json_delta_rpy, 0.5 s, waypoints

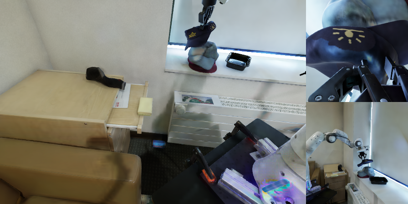R 694 -373 277, 12 -19 -97, -28 94 -22, 34. Camera 66 411 477, 62 -45 -64, -55 -83 7

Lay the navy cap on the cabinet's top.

{"arm": {"position": {"x": -146.7, "y": 105.1, "z": 16.0}, "rotation": {"roll": 5.0, "pitch": -3.1, "yaw": -5.5}, "grip": 0.00}}
